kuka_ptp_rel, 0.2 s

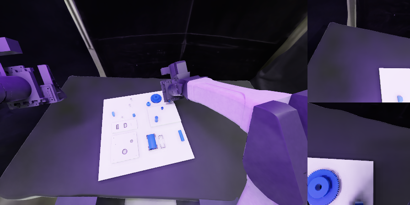R joints 17 118 85 -18 2 2, 478 -103 37, 60 16 -78, 26 -96 1, 46. L joints 12 73 72 -40 0 -1, 338 319 218, 73 15 -66, 21 -98 1, 73. Camera 121 -17 510, 57 0 -82, 1 -100 0

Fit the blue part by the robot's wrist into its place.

R: PTP_REL {A1 -0.09, A2 0.02, A3 -0.05, A4 0.22, A5 -0.07, A6 -0.06}
R: GRIP(44.4)
